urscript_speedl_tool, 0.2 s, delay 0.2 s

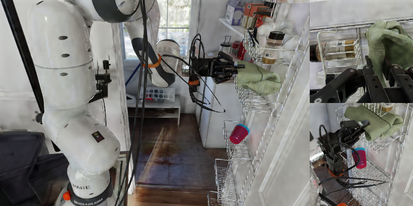R 325 278 682, 93 -9 -36, 13 99 8, 21. Camera 673, 0 53 85, 100 -1 0

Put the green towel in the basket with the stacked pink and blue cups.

speedl(in_tool([-0.043, 0.022, 0.016, 0.11, 0.06, 0.11]), a=5)
rq_move(254)
